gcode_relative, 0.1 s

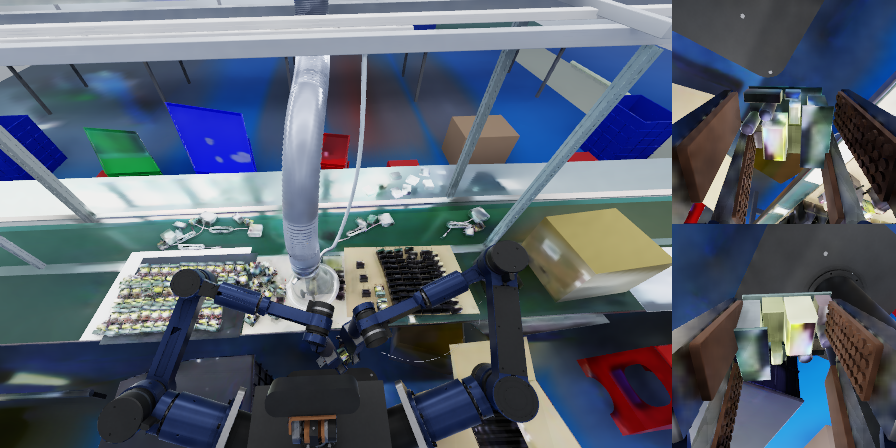R 191 -72 138, -8 15 -98, -86 -51 -1, 46. L 173 -41 147, 9 -17 -98, 87 50 0, 53. Camera -82 -44 1189, 65 -1 -76, -4 -100 -2

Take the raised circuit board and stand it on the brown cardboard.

T1 G91 G1 X0.0 Y0.0 Z0.0 A0.0 B0.0 C0.0 S39.8
T2 G91 G1 X-2.4 Y2.8 Z5.0 A0.0 B0.0 C0.0 S54.2
